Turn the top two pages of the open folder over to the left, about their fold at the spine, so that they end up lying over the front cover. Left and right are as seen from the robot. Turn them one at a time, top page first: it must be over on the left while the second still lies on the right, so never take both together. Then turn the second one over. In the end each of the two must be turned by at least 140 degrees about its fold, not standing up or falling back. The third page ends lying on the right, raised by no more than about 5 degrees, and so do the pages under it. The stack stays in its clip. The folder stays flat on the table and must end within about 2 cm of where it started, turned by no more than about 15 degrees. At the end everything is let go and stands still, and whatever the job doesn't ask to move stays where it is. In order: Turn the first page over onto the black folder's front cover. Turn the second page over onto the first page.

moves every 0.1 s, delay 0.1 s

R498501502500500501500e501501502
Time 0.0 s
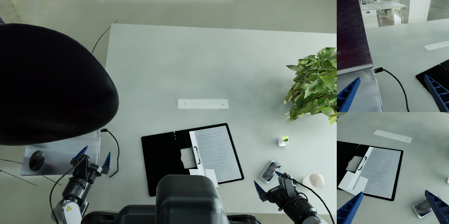C564 R609782312469559575592498539101e595753207 L430780340525524594597502474101e438768215

R494505506499499505500e504502506
R488509512499498511500e509504512
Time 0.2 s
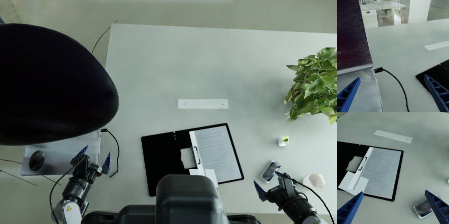C564 R609782312467558575592501540101e596753208 L430780340525524594597502474101e438768215

R482513518498497515500e512506519
R477518522495496518500e515508525
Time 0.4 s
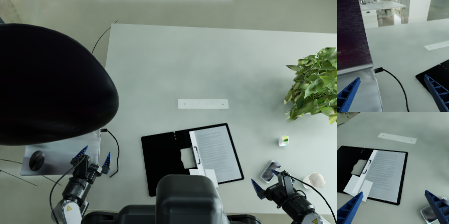C564 R606784315462556574591508541101e597754210 L430780340525524594597502474101e438768215

R472521525493495521500e518507531
R469523525491495522500e519506535
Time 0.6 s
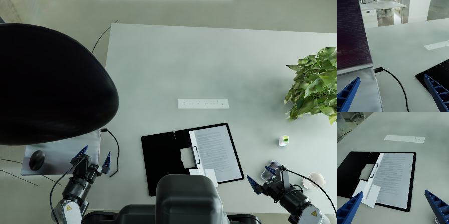C564 R601788320452552570587523543101e601756215 L430780340525524594597502474101e438768215

R469526524488495521500e519504538
R471529522485495520500e519502542
